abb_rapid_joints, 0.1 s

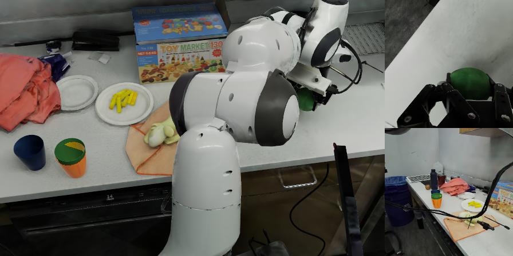R joints -22 32 -31 -93 18 119 2, 462 -496 82, -1 0 -100, 86 51 -1, 59. Camera -252 119 1015, 60 -23 -76, -35 -94 0
MoveAbsJ [-21.6,31.8,-30.6,-93.0,17.6,119.5,2.3], vmax, fine, tool0;
g_MoveTo 59.0;

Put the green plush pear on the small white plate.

MoveAbsJ [-21.4,31.1,-30.7,-93.9,17.6,119.7,2.2], vmax, fine, tool0;
g_MoveTo 19.4;
